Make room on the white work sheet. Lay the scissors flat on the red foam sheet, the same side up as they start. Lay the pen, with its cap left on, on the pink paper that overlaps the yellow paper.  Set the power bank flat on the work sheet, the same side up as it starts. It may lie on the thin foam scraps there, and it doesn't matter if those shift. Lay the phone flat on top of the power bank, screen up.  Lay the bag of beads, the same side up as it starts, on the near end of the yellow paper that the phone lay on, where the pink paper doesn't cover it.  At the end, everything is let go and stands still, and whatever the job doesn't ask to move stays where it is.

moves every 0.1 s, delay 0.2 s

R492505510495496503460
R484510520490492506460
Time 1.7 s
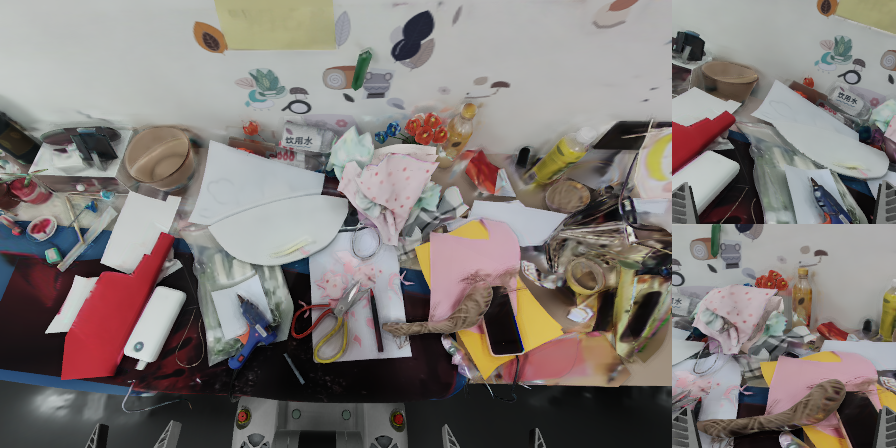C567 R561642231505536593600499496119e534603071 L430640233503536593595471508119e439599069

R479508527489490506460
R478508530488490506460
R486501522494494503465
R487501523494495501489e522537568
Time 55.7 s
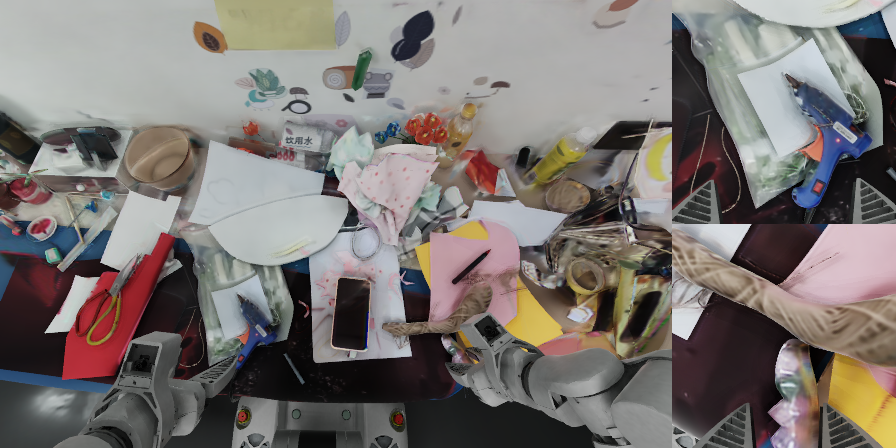C567 R567681254495599509586499552044e608558188 L446655256501594535599504488088e394515194

R498505502
R498505502
R499504502
R499503502
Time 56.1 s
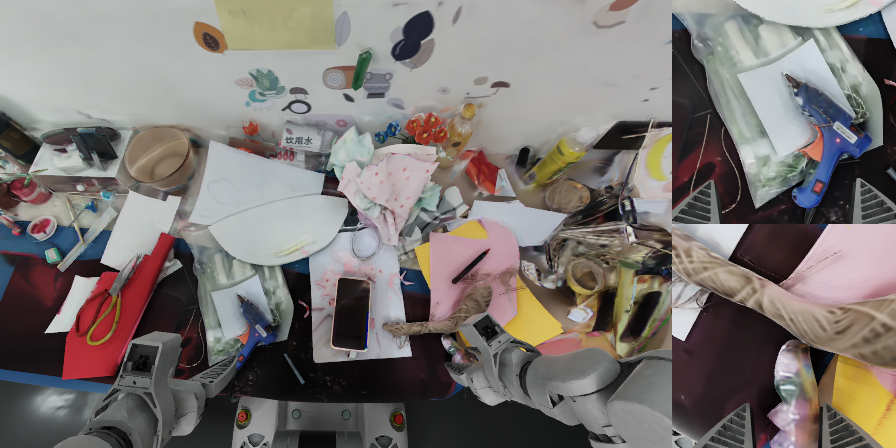C567 R567683254495599509586500552044e608559188 L446655256501594535599504488088e394515194

R499503502
R499503502
R499503502
R498502502
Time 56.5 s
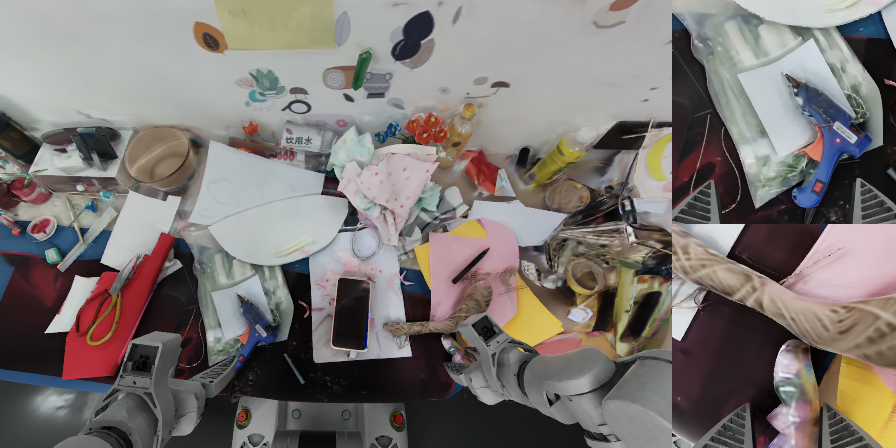C567 R568684254495599509586499552044e608560188 L446655256501594535599504488088e394515194

R498502502
R499502502
R499501502
R499500502
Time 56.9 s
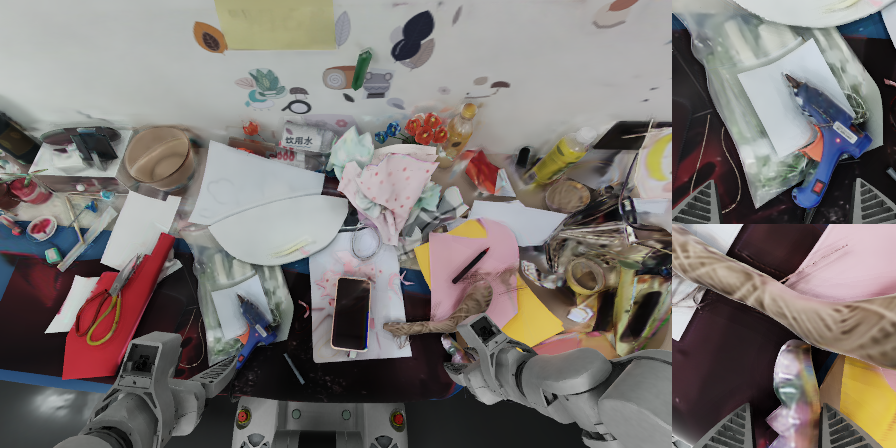C567 R567685254495599509586499552044e608560188 L446655256501594535599504488088e394515194

R499500502
R499500502
R499500502
hold
hold
R500500500
hold
R500499500
R500498500
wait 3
R500499500500500500495
R500499500500500500495
R500499500500500500492
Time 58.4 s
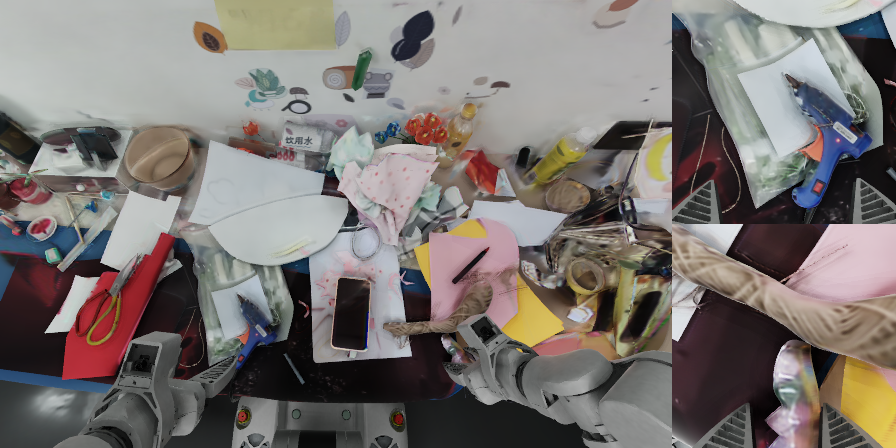C567 R567685254495599510586500552041e608560188 L446655256501594535599504488088e394515194

R500500500500500500492
R500500499500500500492
R500500499500500500492
R501500500500500500492
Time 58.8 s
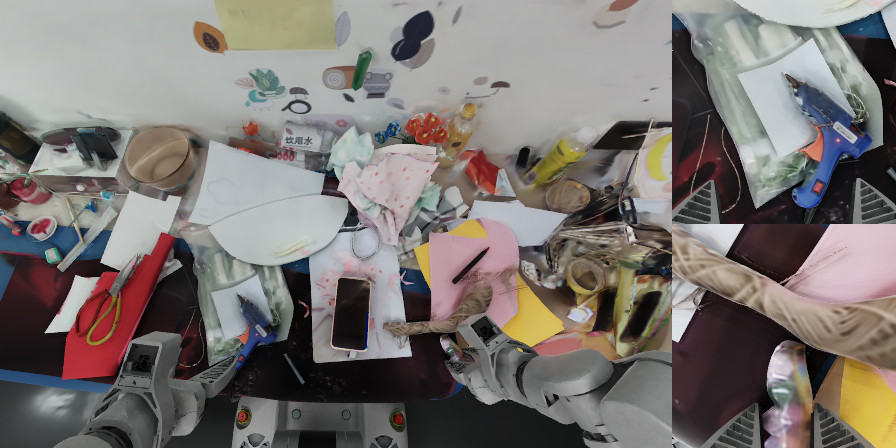C567 R567685254495599510586500552031e608560188 L446655256501594535599504488088e394515194

R501500500500500500492
R500500500500500500495
R500500500500500500495
R500490499500500500506
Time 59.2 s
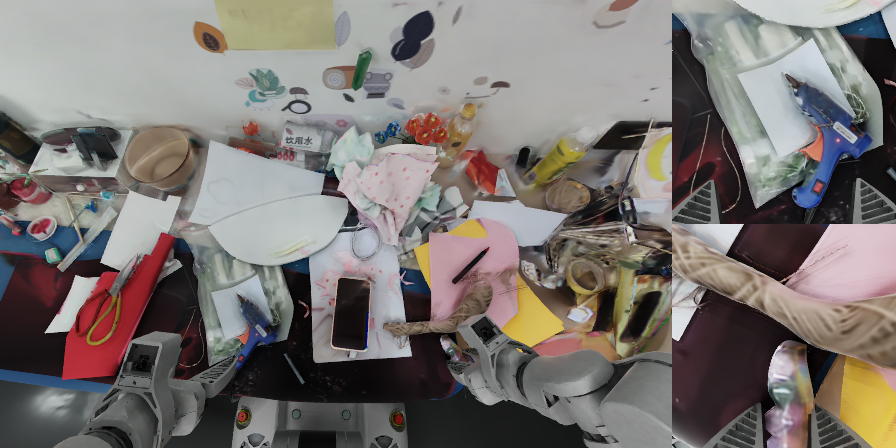C567 R567685254495599510586499552029e608560188 L446655256501594535599504488088e394515194

R499480497
R499475497
R499474498
R499484500
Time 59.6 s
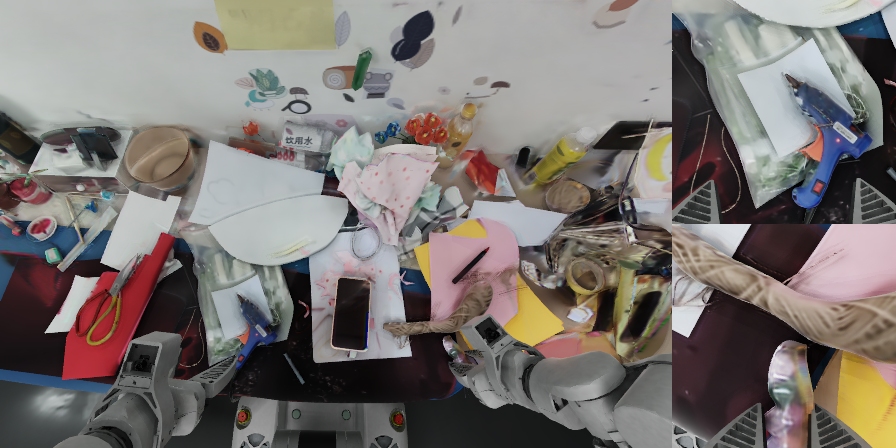C567 R568679253495599509586500552029e609558187 L446655256501594535599504488088e394515194

R498494501
R498498500
R498498500
R498499501
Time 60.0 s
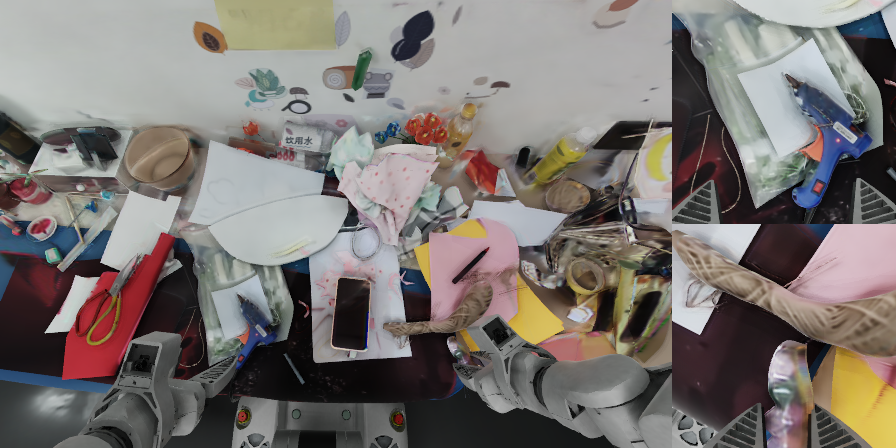C567 R568675252495599510586499552029e609556186 L446655256501594535599504488088e394515194

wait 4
R505500502499508500500
R510500503499516500500
R514501506500518500500
R514502505501518501500
R515502505500519501500
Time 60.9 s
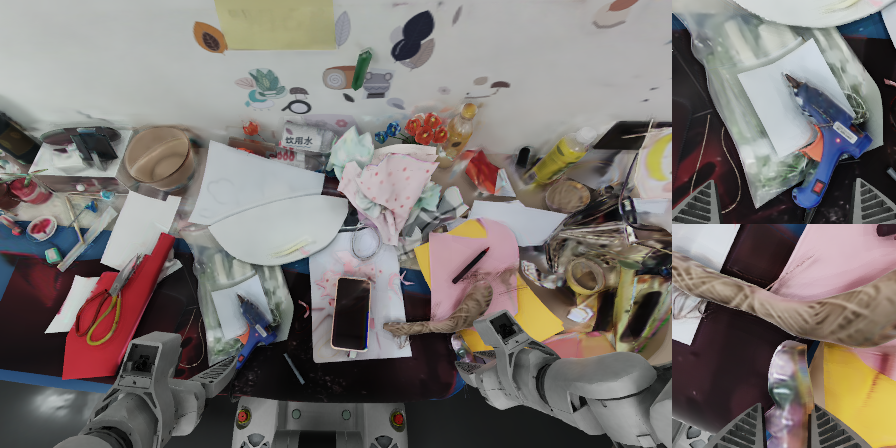C567 R570674253496599510593500536029e610556185 L446655256501594535599504488088e394515194

R515500506500519501500
R515500507501519500500
R514500506501519500500
R515500506500519500500
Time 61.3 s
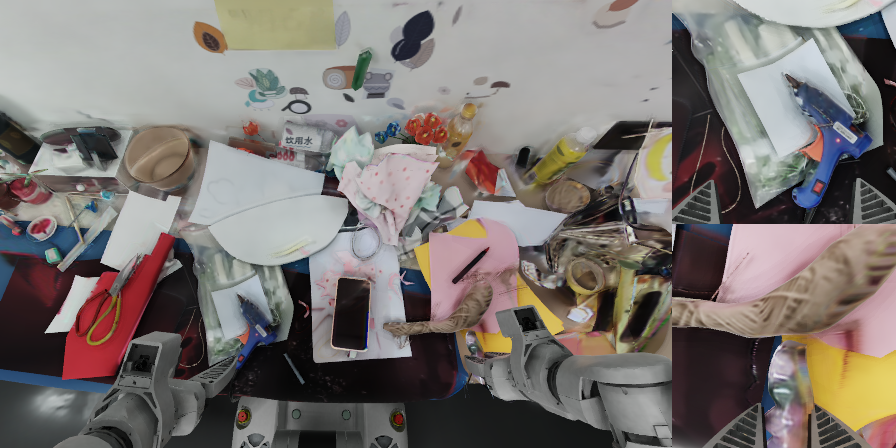C567 R575675254497599510600502510029e611558183 L446655256501594535599504488088e394515194

R515500507500519501500e504508493
R515501507501519501500e504508492
R515504503500519501500
R515503504500519500500
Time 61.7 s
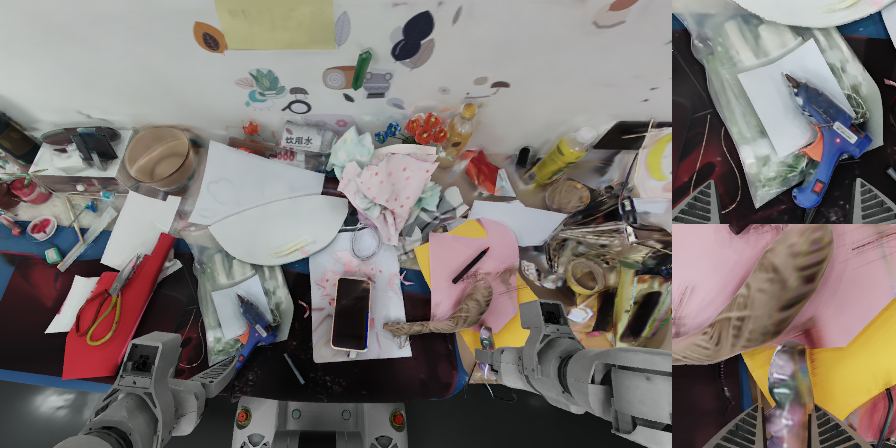C567 R580674257499599511598503483029e612559180 L446655256501594535599504488088e394515194

R516502505500519500500
R516503504500519500500
R516504504500519500500
R516505503500520501500e501497499
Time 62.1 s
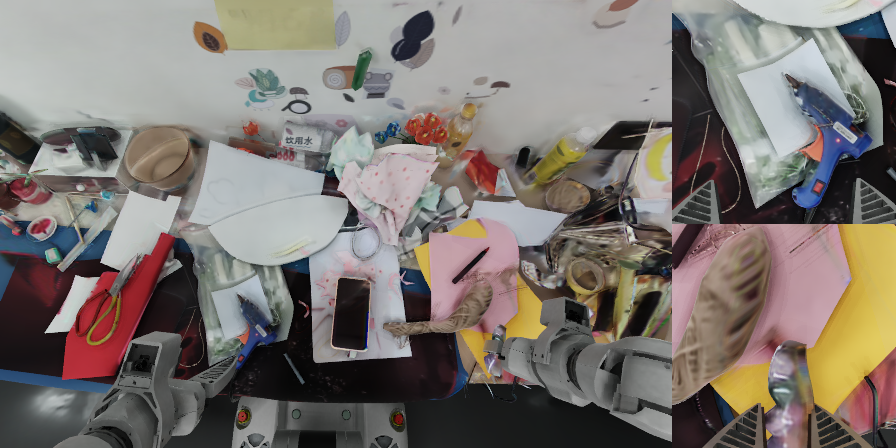C567 R585675258501599510590504457029e613560178 L446655256501594535599504488088e394515194

R517506503500520501500e500496499
R516502511501519500500
R517505508500519500500
R518510504500519500500
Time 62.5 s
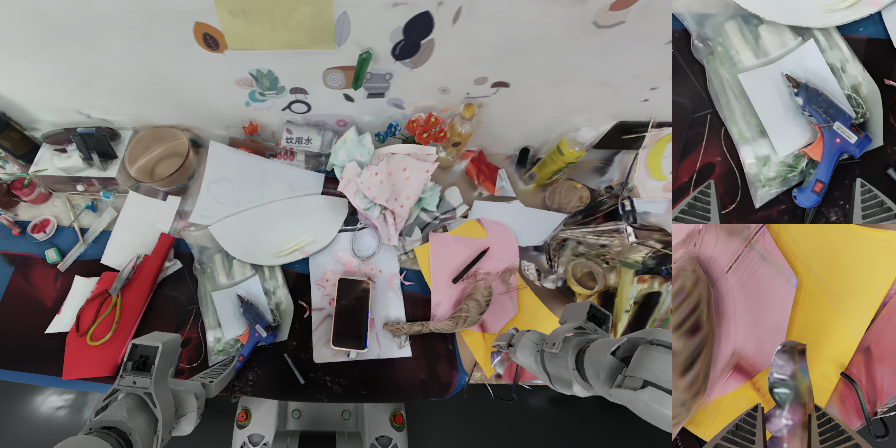C567 R590676260502600510575505434029e614560177 L446655256501594535599504488088e394515194

R517511505500518500500
R512508503500511499500
R508510501500506499500
R505511501500505500500
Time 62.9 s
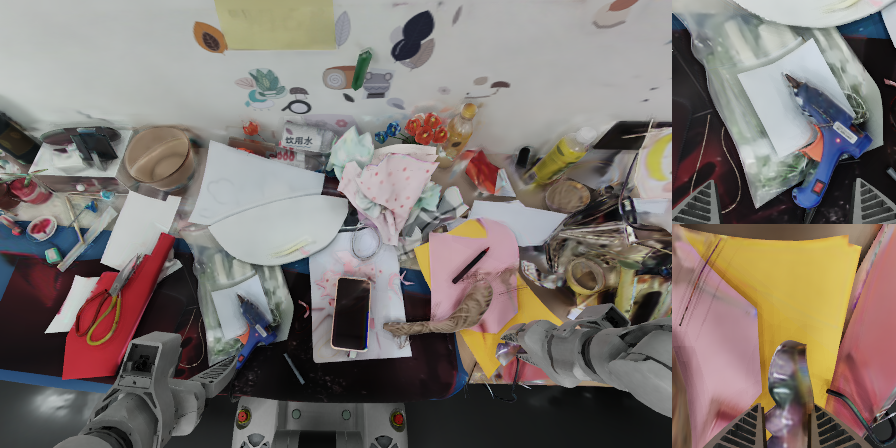C567 R596680261504600509558505419029e613562178 L446655256501594535599504488088e394515194

R506513499499505500500
R506512498499505500500
R505511497499504500500
R505509497499503500500
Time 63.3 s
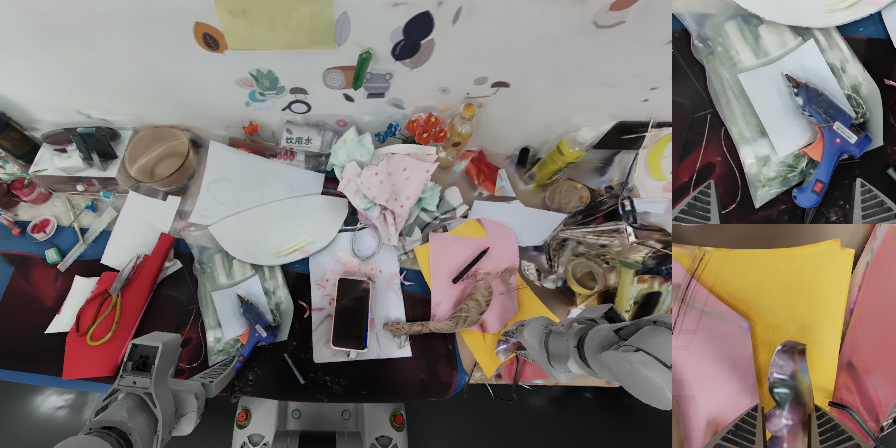C567 R597683262504600509554505416029e613565179 L446655256501594535599504488088e394515194

R505508498500503500500
R505507499500503500500
R504506501500503500500
R503505500
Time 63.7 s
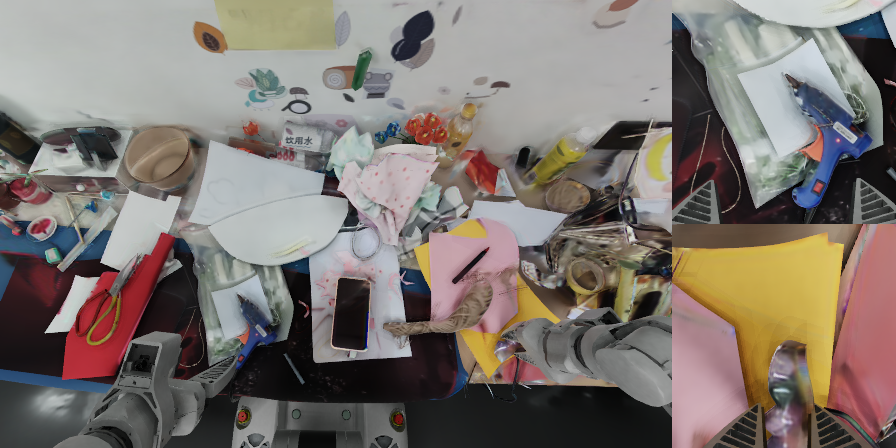C567 R598686262504600508551505414029e613567179 L446655256501594535599504488088e394515194

R503504497
R503501499
R502501500
hold
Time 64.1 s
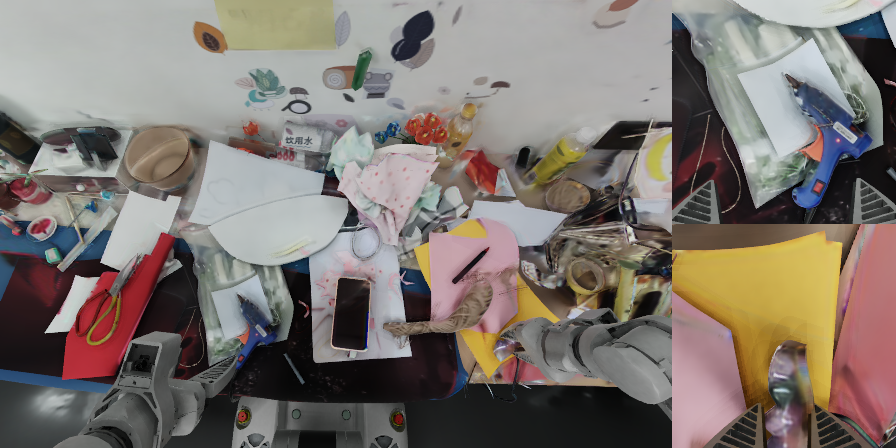C567 R598687262504600508549505413029e613568179 L446655256501594535599504488088e394515194

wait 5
R500500500500500500514
R500500500500500500513
R500500500500500500508
hold
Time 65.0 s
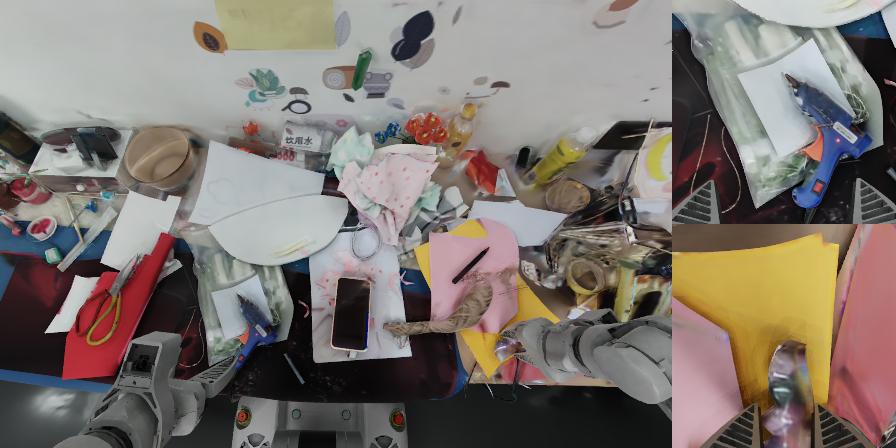C567 R599687262504600508549504413039e613568179 L446655256501594535599504488088e394515194

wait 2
R500484499502495496500
R500468497504490492500
R498461492505487493500
R496461487505486494500
